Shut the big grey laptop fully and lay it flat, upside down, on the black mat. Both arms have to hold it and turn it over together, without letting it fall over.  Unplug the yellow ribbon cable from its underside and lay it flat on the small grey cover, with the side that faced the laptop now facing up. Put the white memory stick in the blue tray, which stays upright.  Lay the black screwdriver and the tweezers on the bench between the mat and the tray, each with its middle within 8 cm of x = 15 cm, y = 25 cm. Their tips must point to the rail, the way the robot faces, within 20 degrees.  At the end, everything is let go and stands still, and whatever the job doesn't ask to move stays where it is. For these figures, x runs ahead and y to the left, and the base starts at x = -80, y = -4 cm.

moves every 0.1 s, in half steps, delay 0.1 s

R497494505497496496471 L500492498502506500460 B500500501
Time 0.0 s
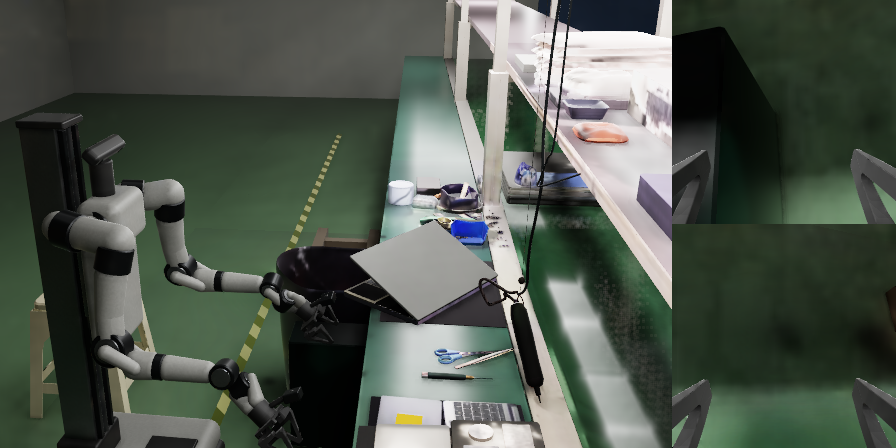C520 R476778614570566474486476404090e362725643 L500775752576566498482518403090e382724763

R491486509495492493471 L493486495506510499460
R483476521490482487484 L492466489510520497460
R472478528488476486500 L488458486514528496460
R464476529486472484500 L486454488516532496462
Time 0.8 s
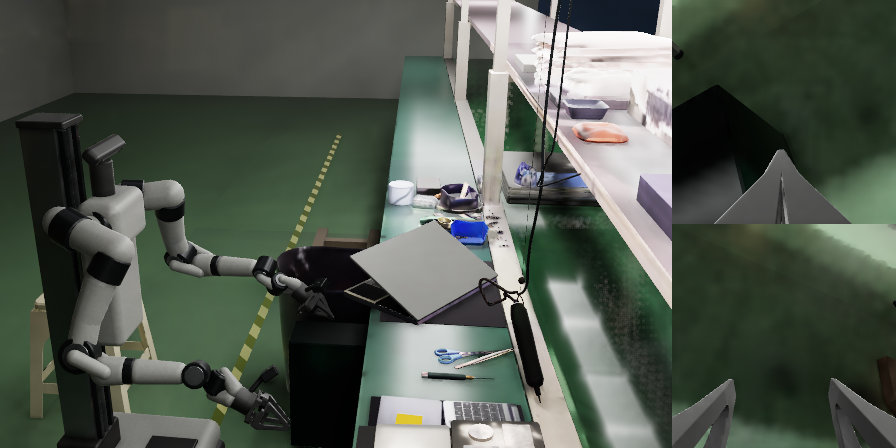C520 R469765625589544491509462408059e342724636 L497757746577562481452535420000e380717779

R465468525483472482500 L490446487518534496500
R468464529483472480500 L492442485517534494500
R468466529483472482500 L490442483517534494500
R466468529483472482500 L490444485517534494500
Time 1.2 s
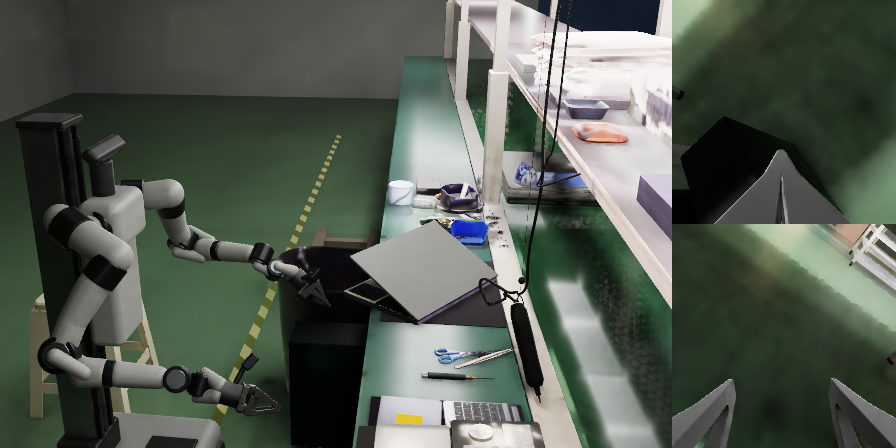C520 R463757630595530505520450416059e333722631 L496745744574561471437546438000e380709790

R468466531483472482500 L490444483517534494500
R468468533483472482500 L490444485518534496500
R470464532483470480500 L490444483518534496500
R472464530483470480500 L492442487517534494500
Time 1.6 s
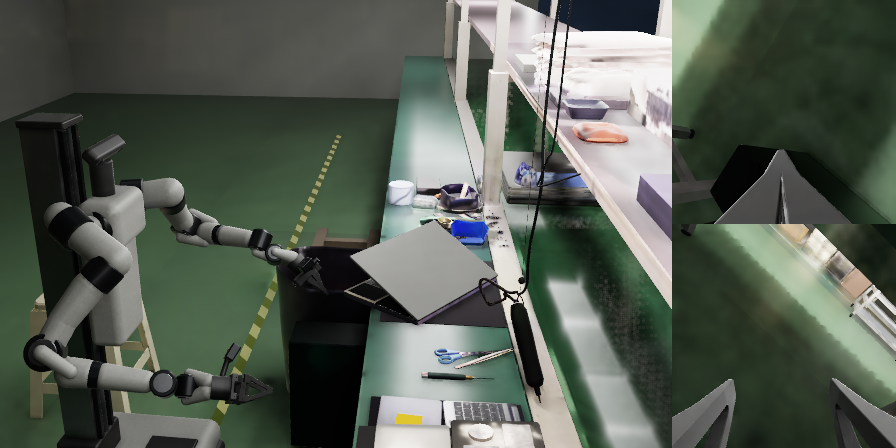C520 R458749637596517522527438427059e328718627 L494733740568562461427555460000e382699798

R472466532483472482500 L494442487517534494500
R472468532483472482500 L494442489519532493500
R472466532483472482500 L496436488517532494500
R474464530483474480500 L496436486517532494500
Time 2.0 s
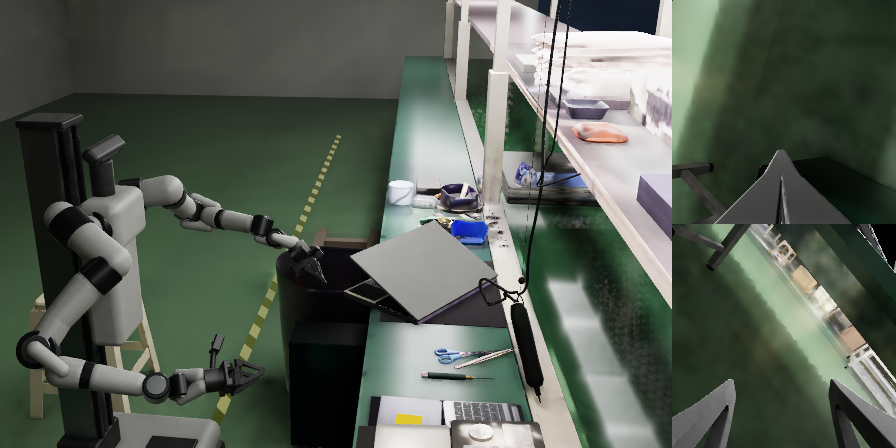C520 R453740644591507540532426441059e327714622 L493722736561564453423562485000e385688802

R474466530483474480500 L499438490517532494500
R474464530485474480500 L499440490517532494500
R478458527485474480500 L503440494517530494500
R480458527483474478500 L503438492517530494500
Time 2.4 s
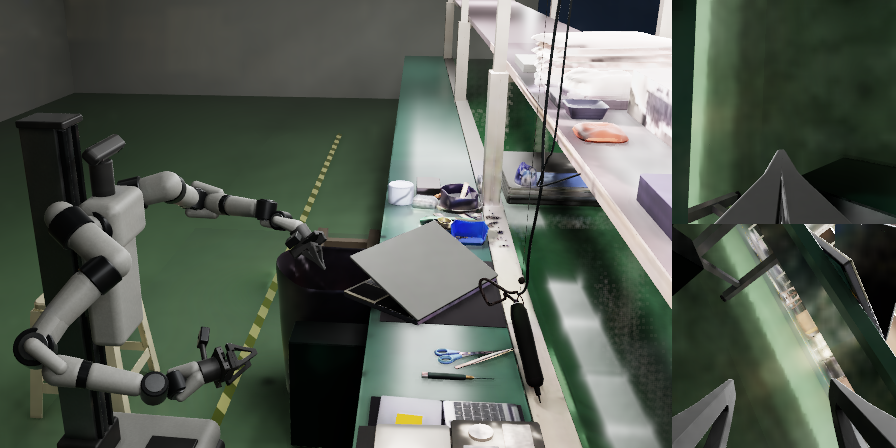C520 R447733651582500558532416455059e328711619 L492709733552567447425566510000e388680804

R484456527483472478500 L503436492517532492500
R484456527485472478500 L503438490517532494500
R484458527485474478500 L503440490517530494500
R484458527485474478500 L502436484515532494500
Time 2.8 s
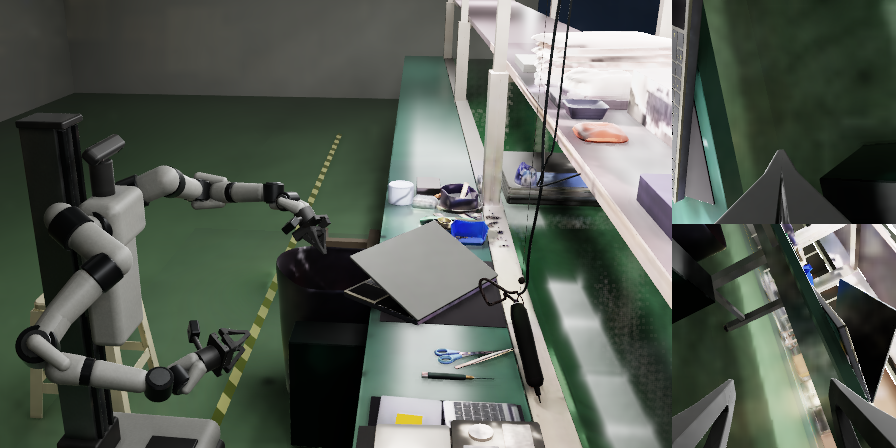C520 R442725658568496574526408471059e331708615 L493697731543571445434567535000e393673803

R484456527485474478500 L502438484515532494500
R485454526485474478500 L504438485515532494500
R484456529485474478500 L502438484515532494500
R482454531485472476500 L502436484515532494500
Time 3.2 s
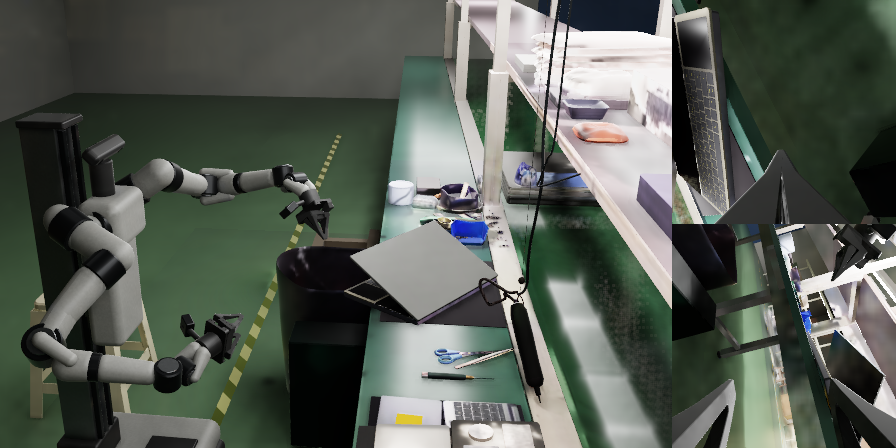C520 R439717663552496586517402486059e336705612 L493685729533576444448564557000e400668798

R482454531485472476500 L501436482515534494500
R484456530487474480500 L501440482513530494500
R484460530489476481500e529502502 L501446480511526494500
R489472522494484487500e519508505 L500464486508518497500
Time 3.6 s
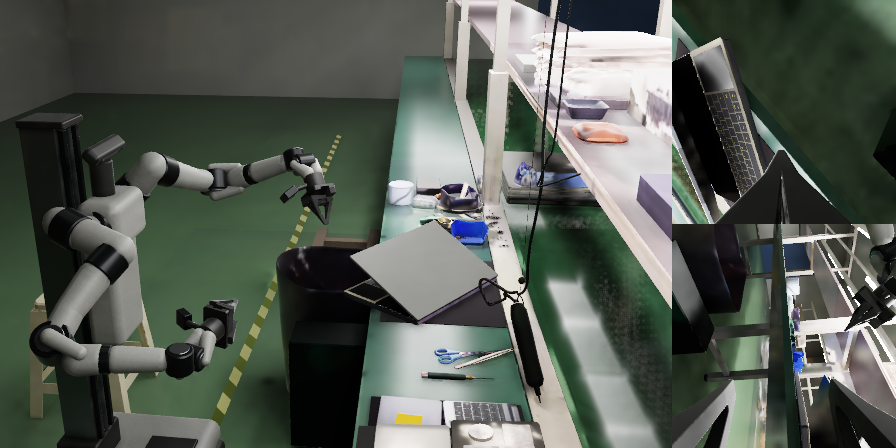C520 R435709669534499594505400498059e342703611 L494673727525581447464558573000e407662791

R496484515497490490500 L498478488504512499500e510456486
R497494508497496494500 L497494494502506502500e500466498
R499496506 L498492500
L501490506
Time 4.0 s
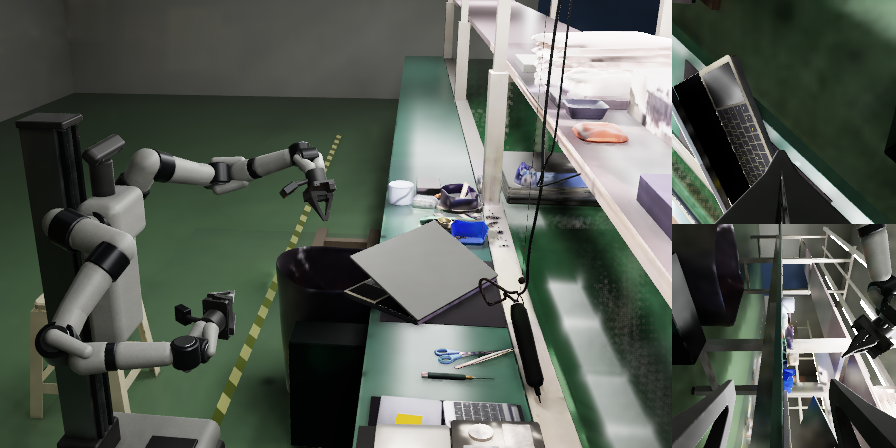C520 R434707671530500595501400499059e344704611 L493671724522582447469557576000e409658788

L501498504
hold
hold
B505500500
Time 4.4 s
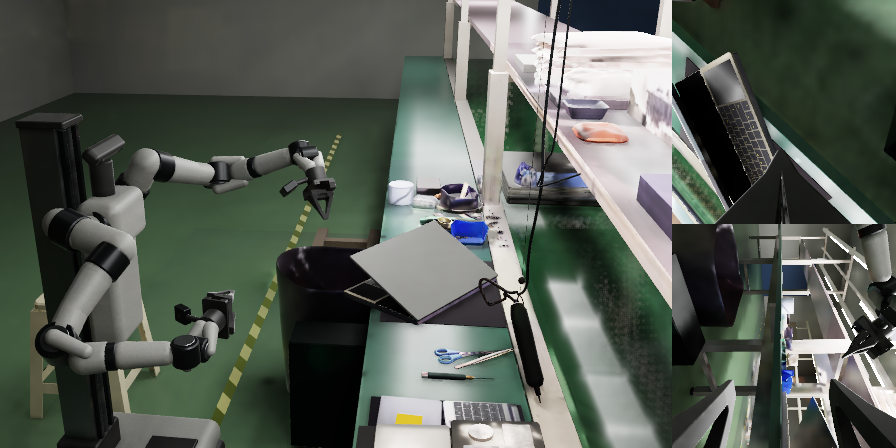C520 R434707671530500595500400499059e344704611 L493670724522582447469557576000e410657788

B510500500
B515500500
B518500500
B519500500
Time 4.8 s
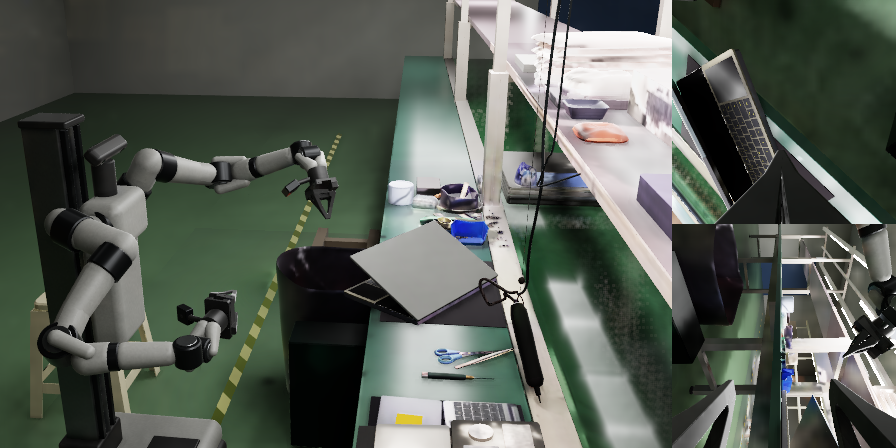C520 R436707670530499595500400499059e346704611 L496670724522582447469557576000e412657788

B519501500
B520501501
B520501500
B520501500
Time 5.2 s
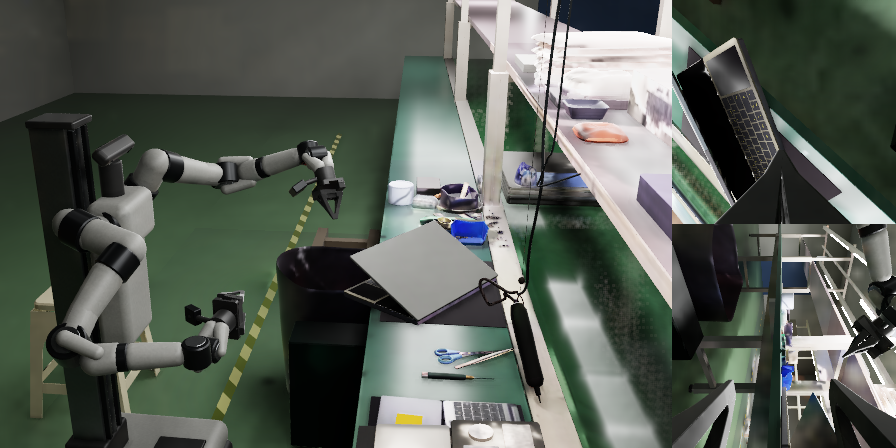C520 R441707670530500595500400499059e351704610 L501670723522582447469557576000e417657787

B520501501
B519501500
B519501500
B519501500
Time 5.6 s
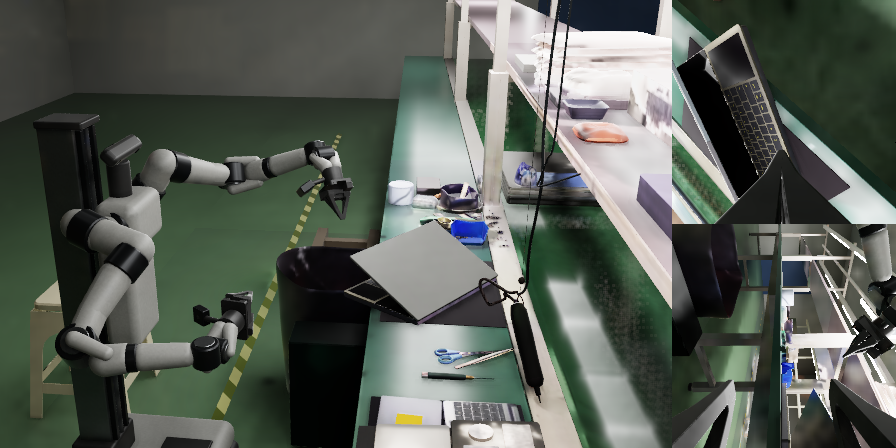C520 R447707669530500595500400500059e357704610 L506670723522582447469557576000e422657786

B519501500
B519501500
B519501500
B519501501
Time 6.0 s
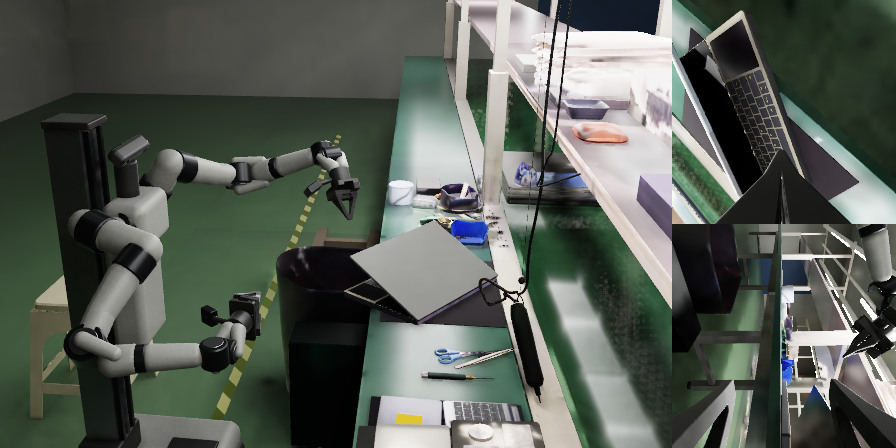C520 R452707668530500595500400500059e362704609 L511670722522582447469557576000e427657786

B519501500
B520501500
B520501500
B520501500
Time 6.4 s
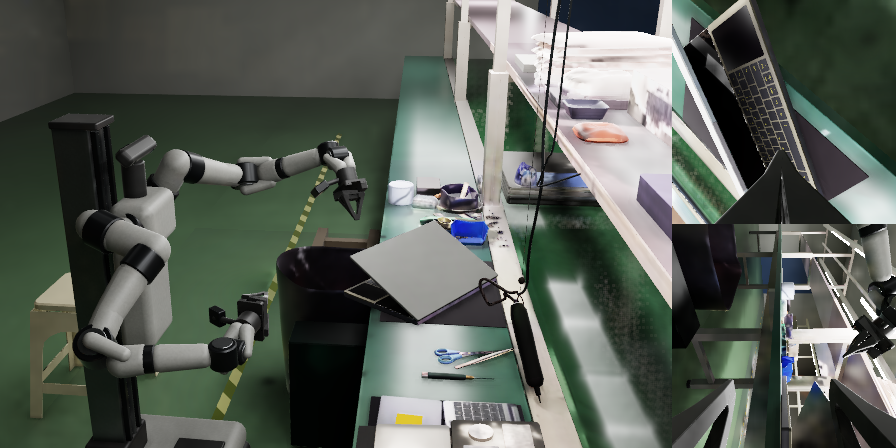C520 R457707668530500595500400500059e367704608 L516670721522582447469557576000e432657785

B519502500
B519502501
B519502501
B519501500
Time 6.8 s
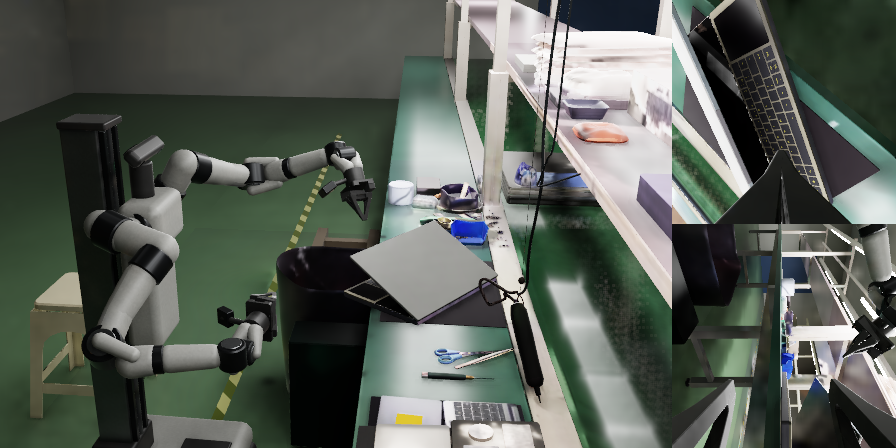C520 R462707667530500595500400500059e372704608 L521670721522582447469557576000e437657784

B519501500
B520501500
B520501500
B520501500
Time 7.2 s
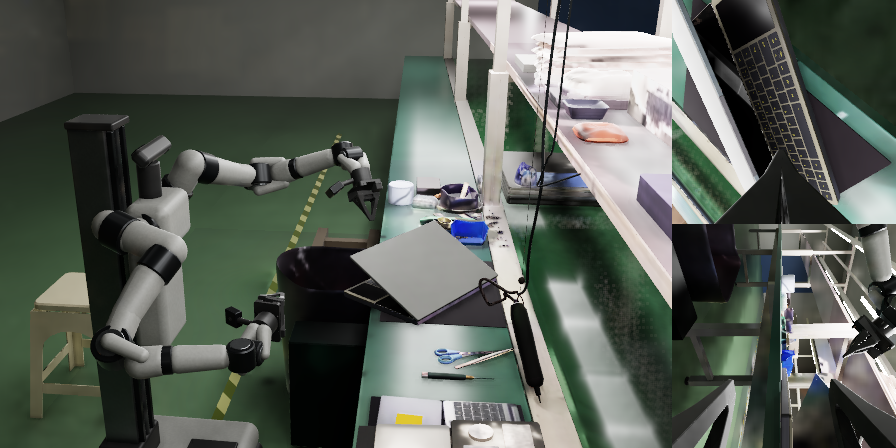C520 R467707667530500595500400500059e377704607 L526670720522582447469557576000e442657784

B519501500
B519501500
B519501500
B519501500
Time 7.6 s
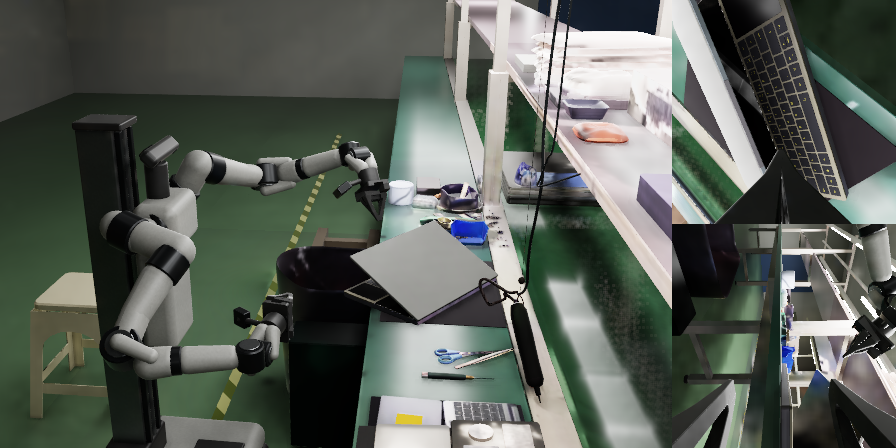C520 R472707666530500595500400500059e382704606 L532670720522582447469557576000e447657783

B519502500
B519502500
B519502500
B520501500
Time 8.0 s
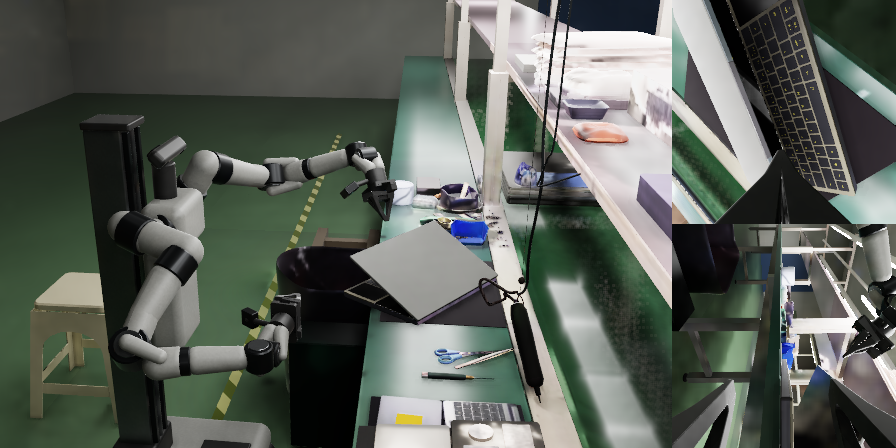C520 R477707665530500595500400500059e387704606 L537670719522582447469557576000e452657782

B520501500
B520501500
B520501500
B519501501
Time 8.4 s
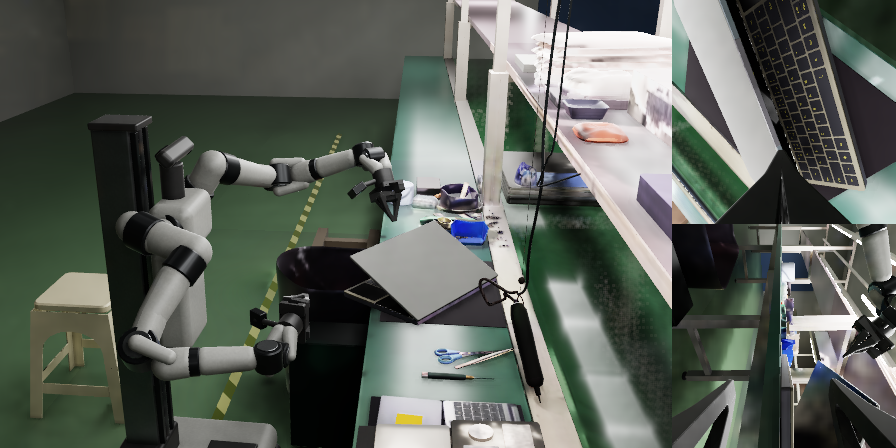C520 R482707665530500595500400500059e392704605 L542670718522582447469557576000e457657782

B519501501
B519501500
B519501500
B519502500
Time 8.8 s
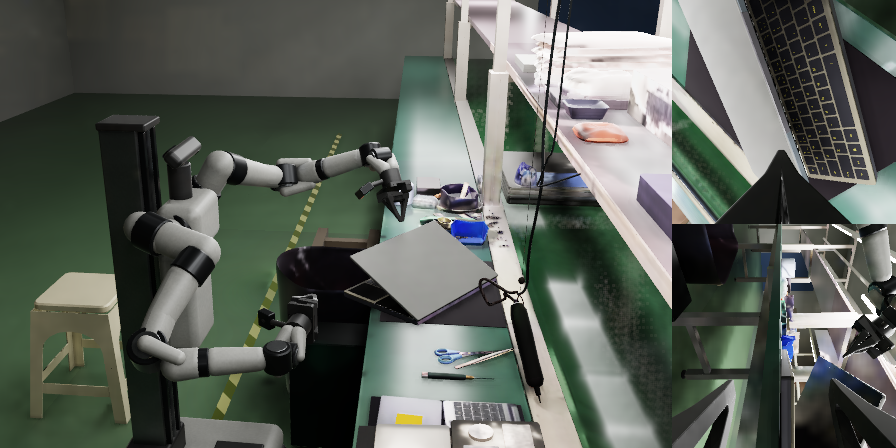C520 R487707664530500595500400500059e397704604 L547670718522582447468557576000e462657781

B519502500
B519502500
B520501500
B520501500
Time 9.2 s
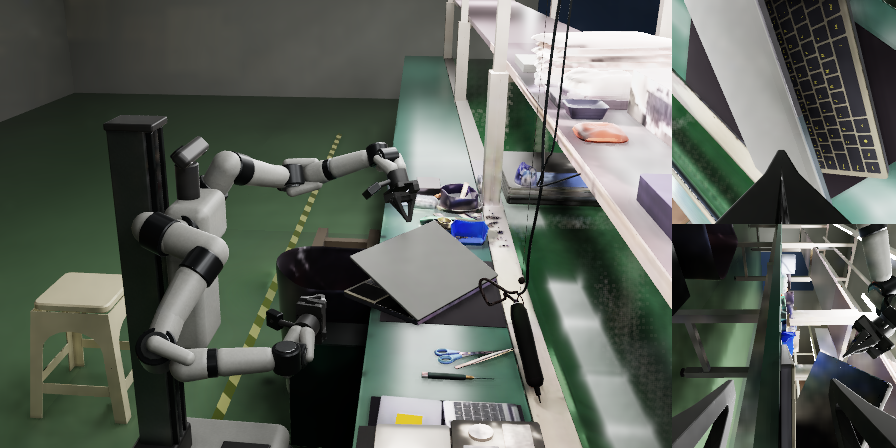C520 R492707664530500595500400500059e402704604 L552670717522582447468557576000e467657781

B520501500
B519501500
B519501501
B519501500
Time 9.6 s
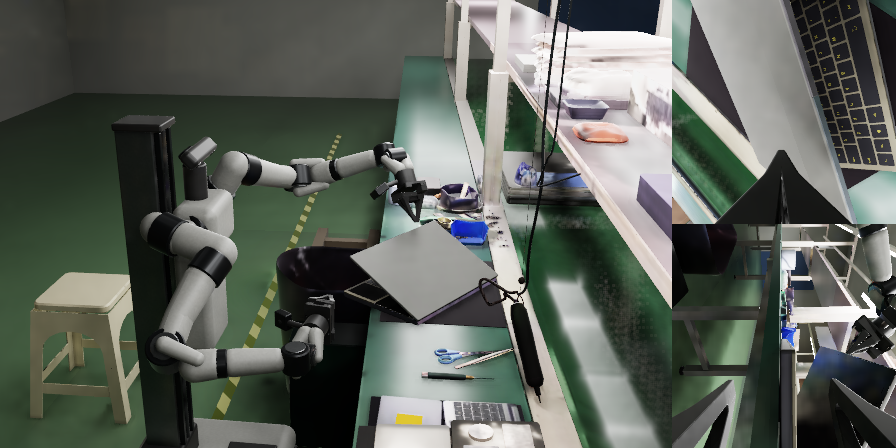C520 R497707663530500595500400500059e407704603 L557670717522582447468557576000e472657780

B519501500
B519501500
B519502500
B519502500
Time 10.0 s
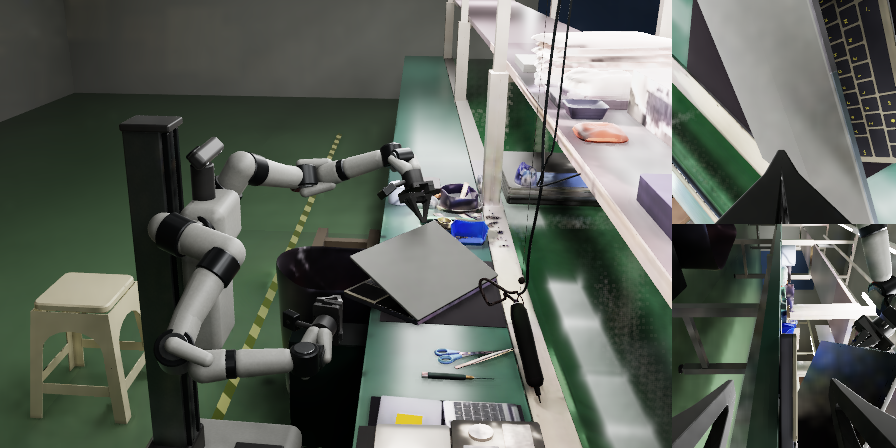C520 R502707662530500595500400500059e412704603 L562670716522582447468557576000e477657779

B520502500
B520501501
B520501500
B519501500
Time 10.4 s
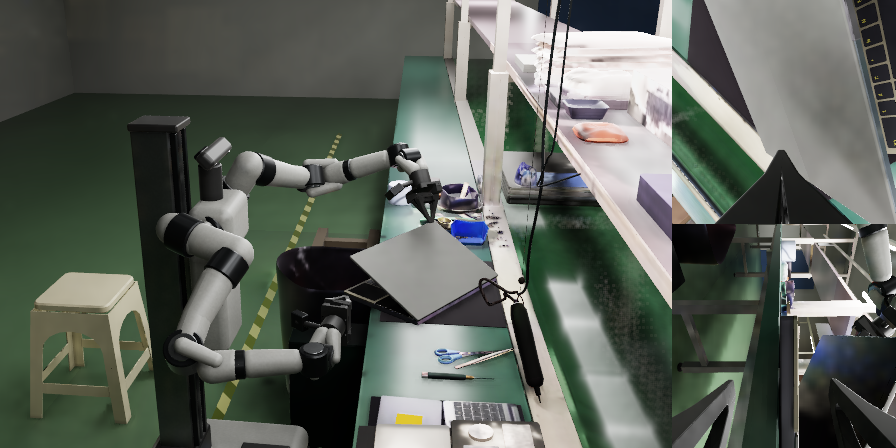C520 R507707662530500595500400500059e417704602 L567670715522582447468557576000e482657779

B519501501
B519501500
B514501500
B509501500
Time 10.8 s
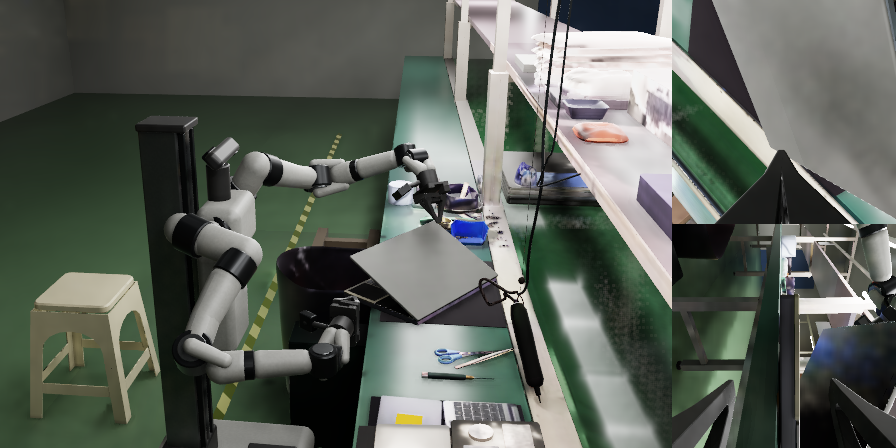C520 R512707661530500595500400500059e422704601 L572670715522582447468557576000e487657778

B505501500
hold
hold
hold
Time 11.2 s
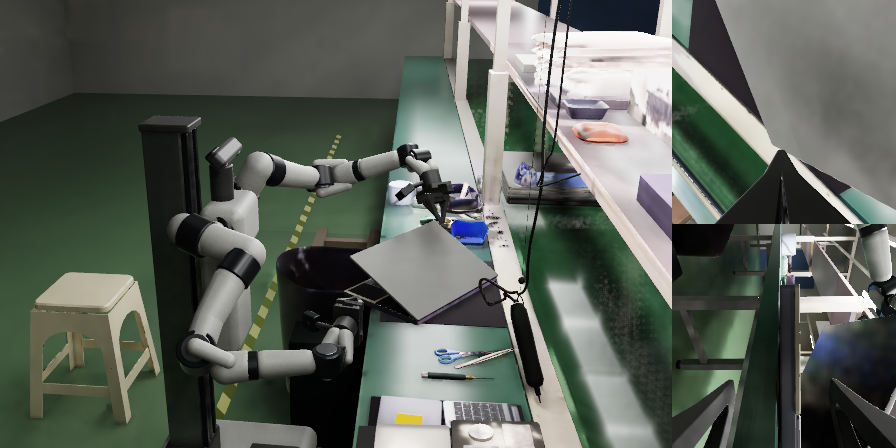C520 R513707661530500595500400500059e423704601 L573670715522582447468557576000e488658779

hold
R499498504 L494516501
R495496509 L488532504500504500500
R490496515 L481558507
R489498520500502502500 L475576511500504502500e476518528
R490498515 L481560511e481510521
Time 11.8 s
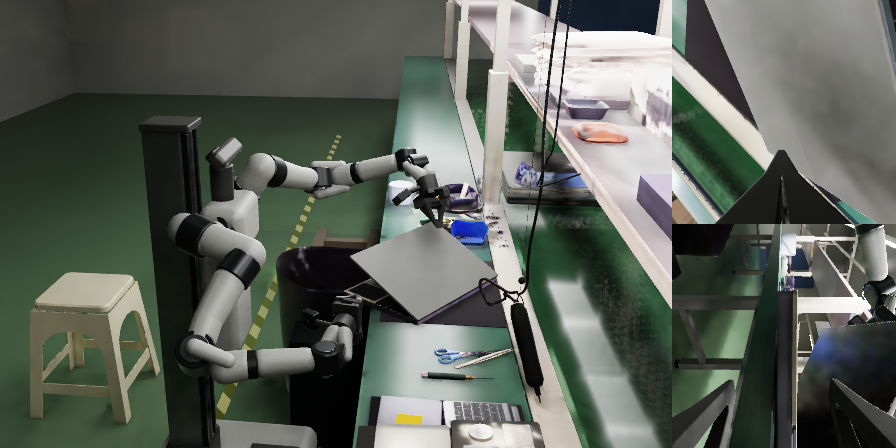C520 R512706664531500595499400500059e422705601 L570678715521581446471559576000e486660781

R488498516 L484556516
R487496520498502502500 L482560515
R485494522 L480574517
R486500518 L482584519
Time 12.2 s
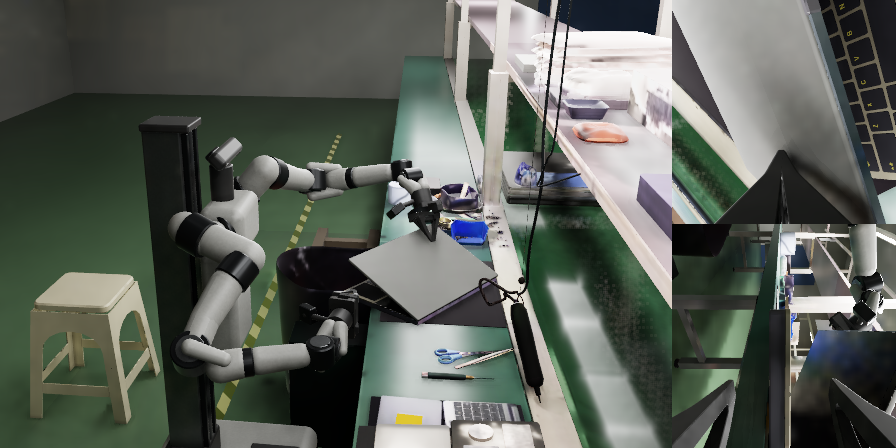C520 R510704668532500595500400500059e419705602 L567688718522581446472558576000e482663785

R493502511 L487570512
R493500509 L493552507
R500500518 L496536503
R506502529 L496528501
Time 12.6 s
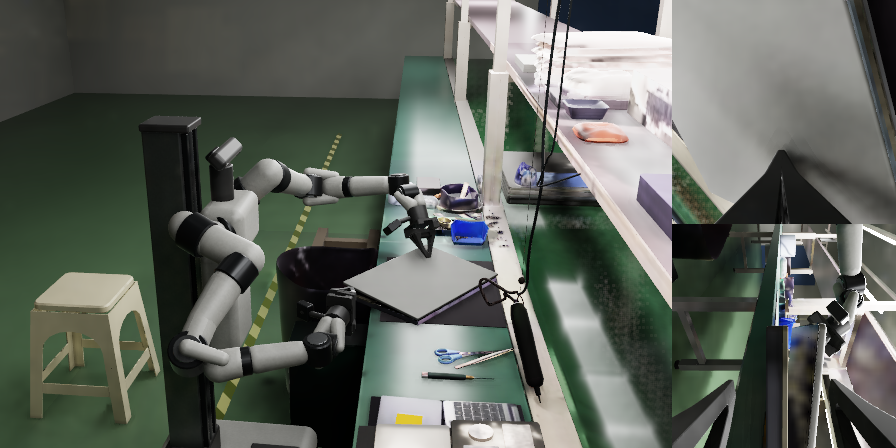C520 R510705670532501595500400501059e419706602 L565699720521582446471558576000e480667787

R507500533e508520517 L498518500
R510492527e508520517 L498508498
R507494523
R507496519
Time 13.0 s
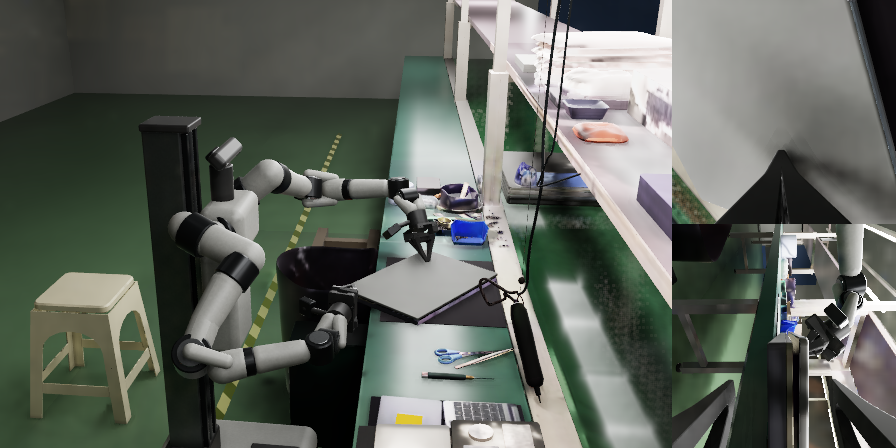C520 R511705675532500595501400500059e420708604 L565701720521582446471558576000e479668787

R504498516
R504496516
R504498518
R504496518
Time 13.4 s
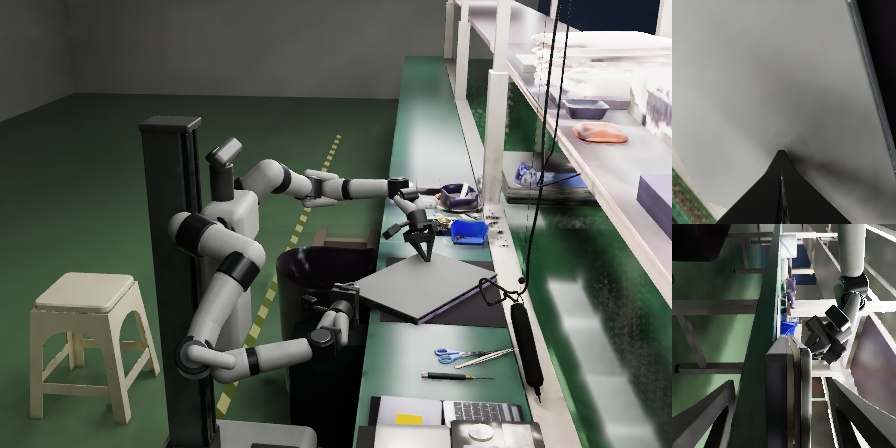C520 R512705678532500595501400500059e421710606 L565701720521582446471558576000e479668787

R504496512
R501496506
Re499508506
Re497508506
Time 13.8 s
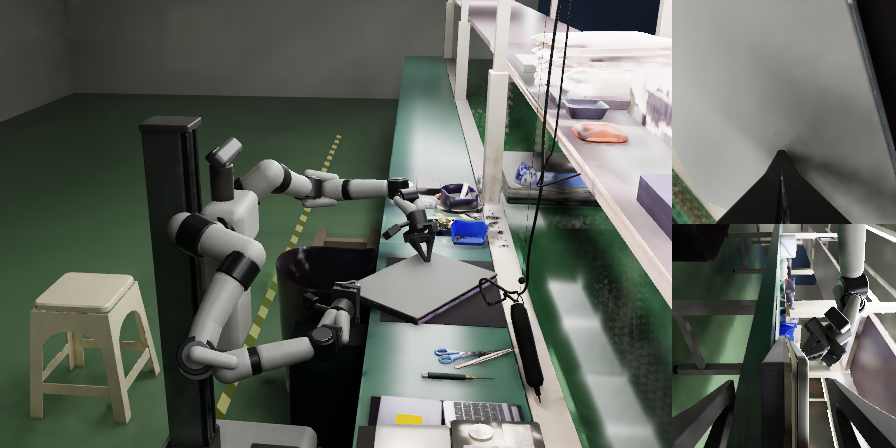C520 R513705680532501595501400501059e422710606 L565701720521582446471558576000e479668787

hold
hold
hold
R498500500500500500460 L499484504496500499540
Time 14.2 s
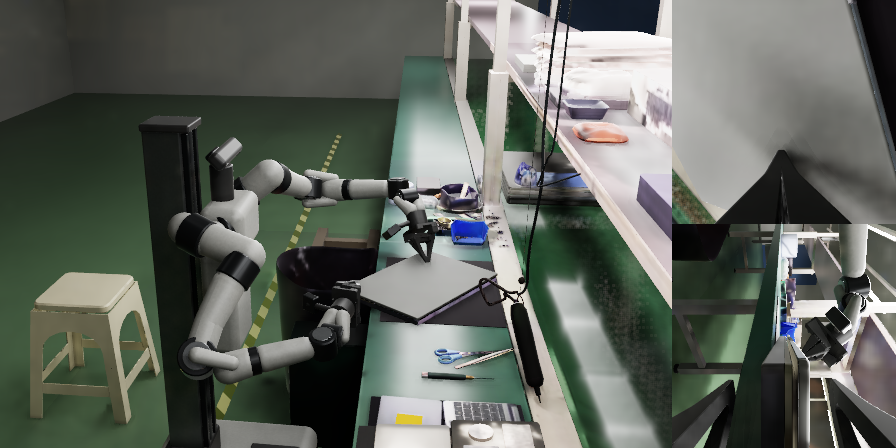C520 R513705680532501595501400501059e422711607 L565701720521582446471558576000e479668787

R500502500500502500460 L497468506494500499540
R500500500500500500460 L496452515492498499540
R500502500502500502476 L496444517490498497525
R500502500500500502478 L499440522483498496512
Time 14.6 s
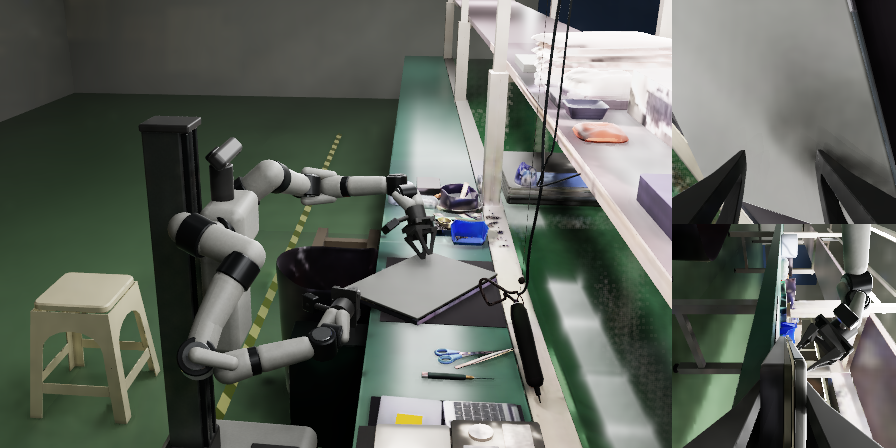C520 R513705680532501595500400501023e422711607 L564695722521578441470562572052e477665789

R500500500500500500478 L500444528481498496500
R500500500500500500478e497508508 L503464534479498497500
Re497510508 L505478536479496497500
L503494534478496501500
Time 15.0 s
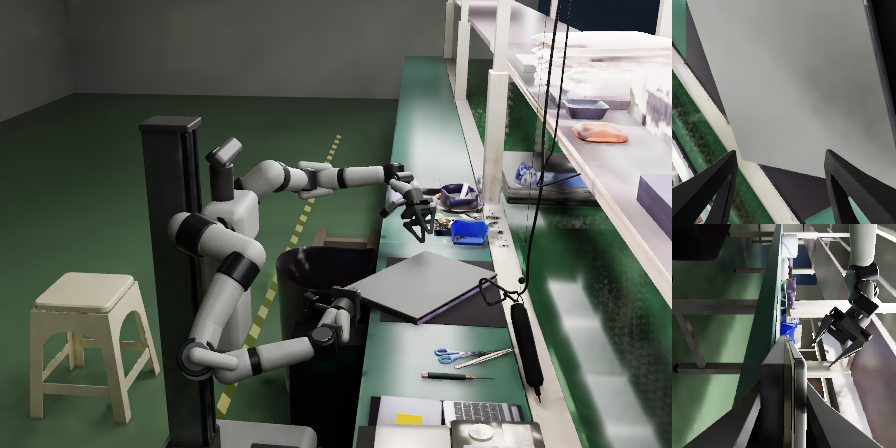C520 R513704680532501595501400501023e422712608 L564685727525568431473573562055e475663792

L501496534478496501500
R500490500505500505490 L505490536478496499500
R502478500509500509490 L505490534479496497500
R502464498514500512490 L505490534480496499500
